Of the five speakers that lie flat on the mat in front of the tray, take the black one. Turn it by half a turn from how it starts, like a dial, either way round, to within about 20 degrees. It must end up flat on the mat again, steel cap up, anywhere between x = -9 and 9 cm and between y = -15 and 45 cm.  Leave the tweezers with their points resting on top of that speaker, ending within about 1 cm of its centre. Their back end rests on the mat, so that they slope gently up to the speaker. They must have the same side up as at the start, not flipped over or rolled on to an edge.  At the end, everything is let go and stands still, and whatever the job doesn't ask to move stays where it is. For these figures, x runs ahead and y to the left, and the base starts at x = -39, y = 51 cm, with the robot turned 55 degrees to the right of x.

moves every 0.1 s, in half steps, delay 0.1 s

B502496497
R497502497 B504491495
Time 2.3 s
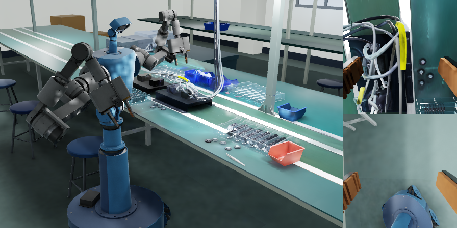C521 R453638586547587487424533444068 L514634821517598486416506446068 E500547

R499502496 B506487494
B508484494
B508483492
B508483492
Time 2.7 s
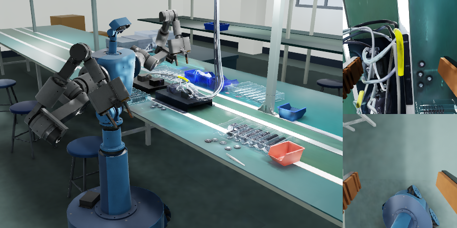C521 R452638581547587486423533445068 L515634816516598486415506447068 E500547

B508484492
B508484492
B508484492
B509484492
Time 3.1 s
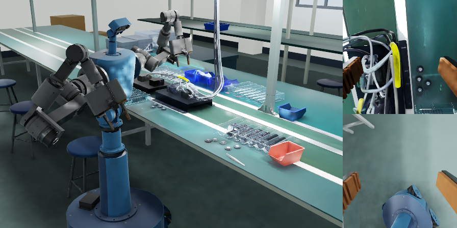C521 R450638576547587485422533446068 L517634810516598485415506448068 E500547

B509483492
B509483492
B508483492
B508483492
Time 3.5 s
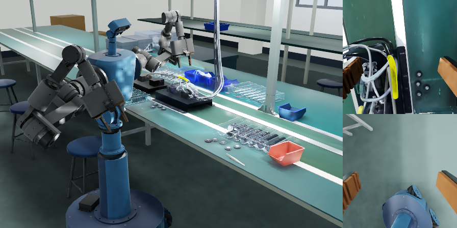C521 R448638570547587484421533448068 L519634803516598485414506450068 E500547

B508484492
B509484492
B509484492
B509484493
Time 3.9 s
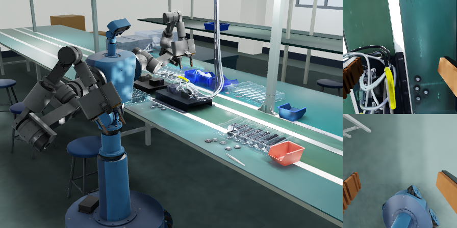C521 R446638565546587484420533449068 L521634797516598485413506451068 E500547

B508483493
B508483492
B508483492
B509483492
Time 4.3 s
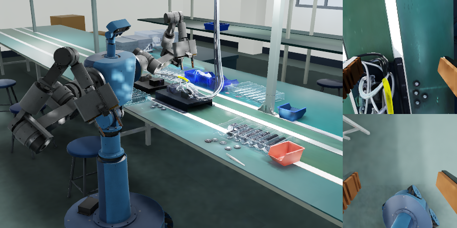C521 R444638559546587483420533450068 L522634790515598485412506453068 E500547

B509484492
B509484492
B508484492
B508484492
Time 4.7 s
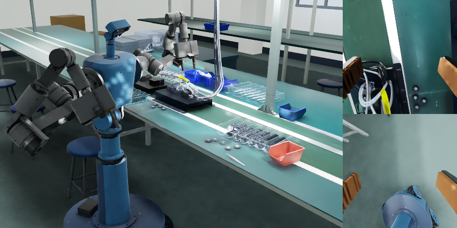C521 R442638554546587482419533452068 L524634783515598484411506454068 E500547

B508483492
B508483492
B509483492
B509484493
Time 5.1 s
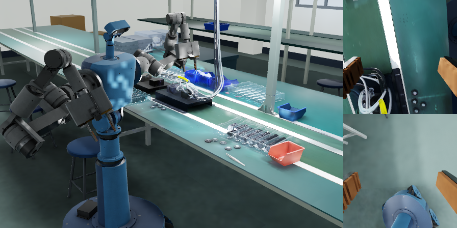C521 R440638549546587481418533453068 L525634777515598484411506455068 E500547

B509484492
B508484492
B508484492
B508483492
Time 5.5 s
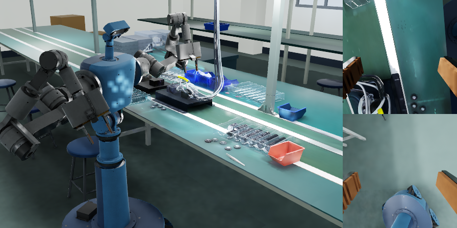C521 R438638543545587481417533454068 L526634770515598484410506457068 E500547

B509483492
B509483492
B509484492
B509484492
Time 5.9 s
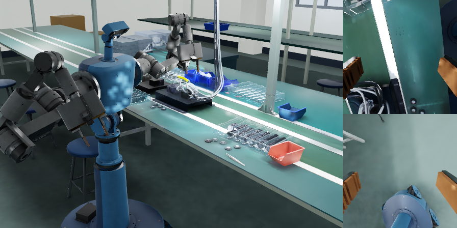C521 R435638538545587480417533455068 L528634763514598484409506458068 E500547

B508484492
B508484492
B508483493
B508483492
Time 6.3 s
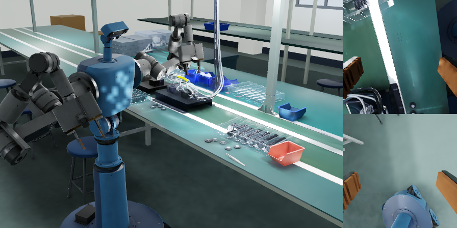C521 R433638533545587479416533457068 L529634756514598483409506460068 E500547

B509483492
B509484492
B509484492
B509484492
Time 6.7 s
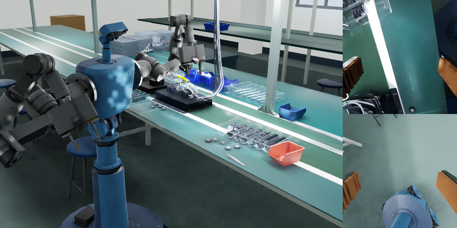C521 R430638528544587479415533458068 L530634750514598483408506461068 E500547

B508484492
B508484493
B508484492
B508484492
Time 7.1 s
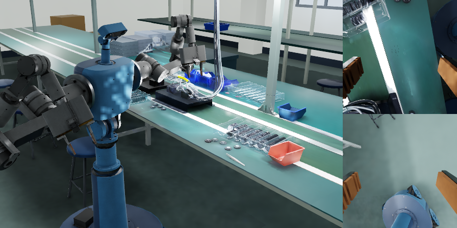C521 R428638523544587478415533459068 L531634743514598483407506463068 E500547

B509483492
B509483492
B509483492
B509484492
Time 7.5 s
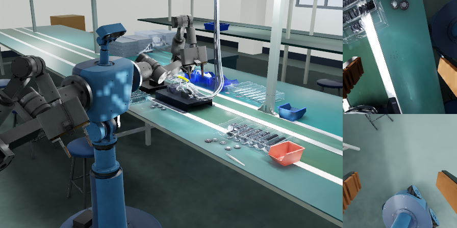C521 R425638517544587477414533461068 L531634736513598483407506464068 E500547

B508484492
B508484492
B508484492
B509484492
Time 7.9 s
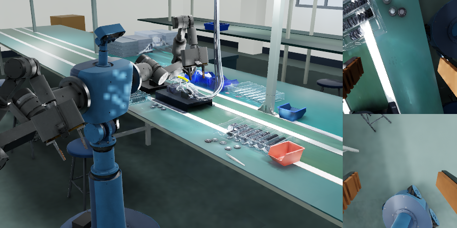C521 R422638512543587477413533462068 L532634729513598482406506466068 E500547

B509484492
B509483492
B506488495
B504492497
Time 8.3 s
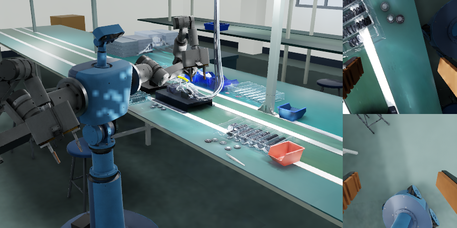C521 R419638507543587476413533464068 L533634723513598482406506467068 E500547

hold
hold
hold
hold
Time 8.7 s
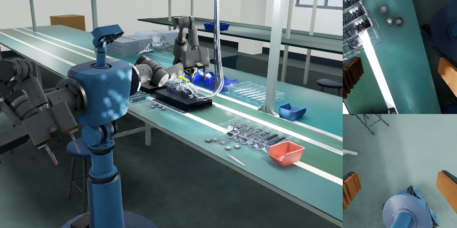C521 R419638507543587476413533464068 L533634721513598482406506467068 E500547

L502502499500498500500
L506508494499490503500
L511516488499482506500
L517526482500474507500
L524534478501466509500
L526544474502460511500
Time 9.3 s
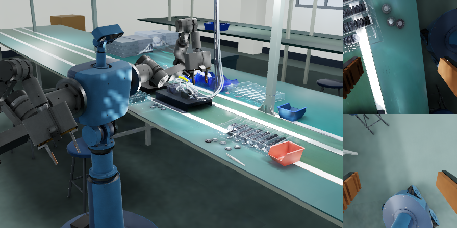C521 R419638507543587476413533464068 L537639718511598483414501448068 E500547

L528552473505456511500
L530562472505454511500
L530570472504450510500
L526576474504448510500
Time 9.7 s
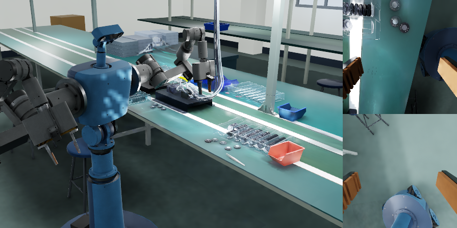C521 R419638507543587476413533464068 L543652712508599489439496421068 E500547

L524584474505448508500
L518586477505450508500
L512590478504452507500
L507590481506454506500
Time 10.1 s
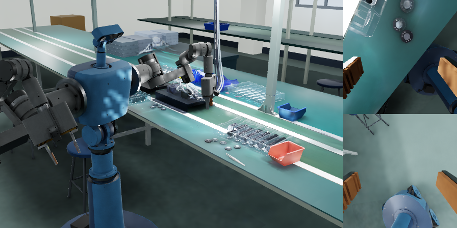C521 R419638507543587476413533464068 L548671706505600495476496403068 E500547

L502588485506458506500
L496586486503462505500
L493580488502466503500
L489570490503470505500
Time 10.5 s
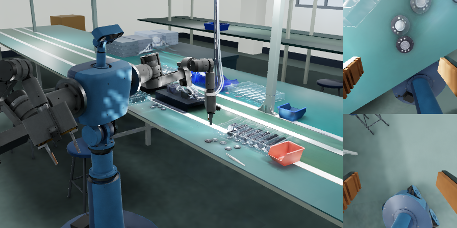C521 R419638507543587476413533464068 L548689703502600499507498400068 E500547

L486562492503474505500
L487550494501480502500
L491536496501486502500
L493520497501492502500
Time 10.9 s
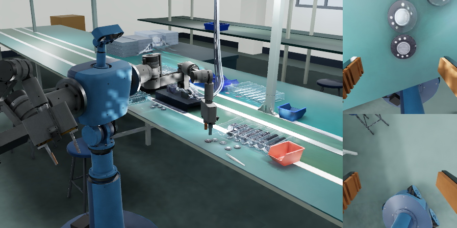C521 R419638507543587476413533464068 L545700701500600500523500403068 E500547

L497508499
hold
hold
hold
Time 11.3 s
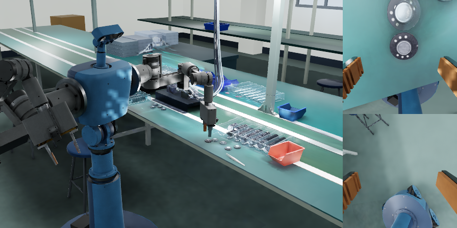C521 R419638507543587476413533464068 L545701701500600500524500403068 E500547

hold
L503510498500494500478
L505520497500490500478
L503522498500490500494
L503520498500490500500
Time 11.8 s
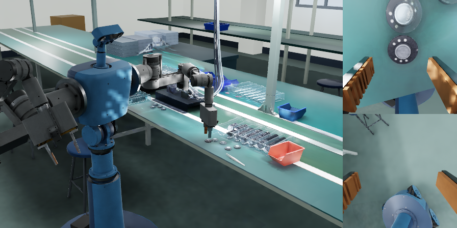C521 R419638507543587476413533464068 L546704701500600500530500405048 E500547

L503516498500492500500
L503514498500492500500
L502514499500492500500
L502514499500494500500
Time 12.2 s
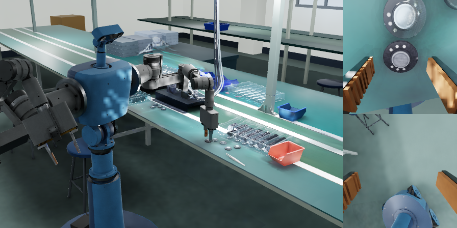C521 R419638507543587476413533464068 L546707700500600500536500407047 E500547

L502512499
L500510500
L500508500
L500508500
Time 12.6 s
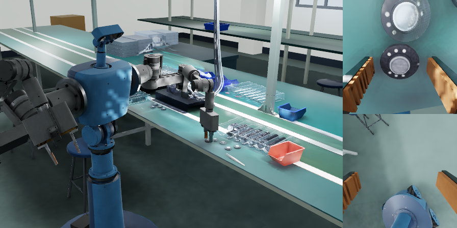C521 R419638507543587476413533464068 L546710700500600500537500407047 E500547

L500508500
L500504500500500500481
L500500500500500500481
L500500500500500500494
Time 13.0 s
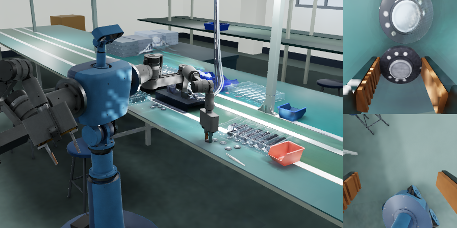C521 R419638507543587476413533464068 L546711700500600500537500407034 E500547

L500500500500500500494
L500500500500500500494
L500488500500500500504
L500476500
L500478500
L500490500
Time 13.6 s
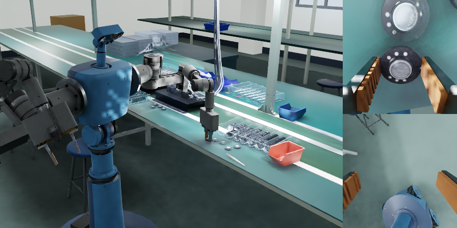C521 R419638507543587476413533464068 L546708700500600500537500407034 E500547

hold
hold
hold
L495500492500516500500
L491500482500530500500
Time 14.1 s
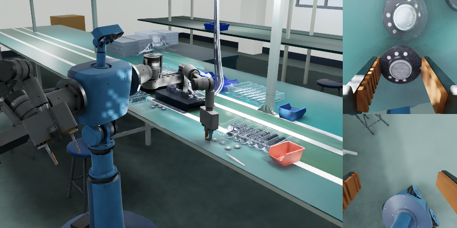C521 R419638507543587476413533464068 L546707700500600500532500405034 E500547

L494500487500520500500
L498500497500552500500
L500500500500594500500
L500500500500602500500
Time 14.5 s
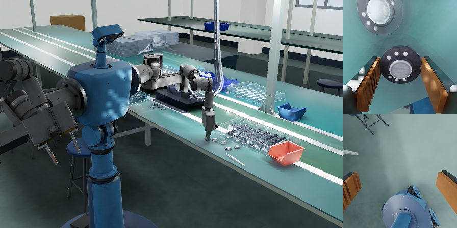C521 R419638507543587476413533464068 L545707698500600500487500401034 E500547

L500500500500602500500
L500500500500600500500
L500500500500600500500
L500500500500602500500
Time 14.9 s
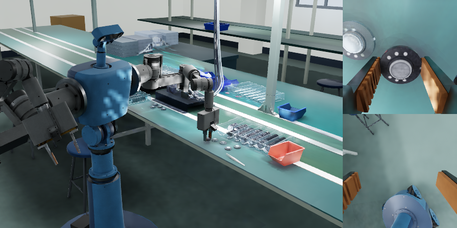C521 R419638507543587476413533464068 L545707698500600501419501442034 E500547

L500500500500602500500
L500500500500602500500
L500500500500600500500
L502500499500600500500
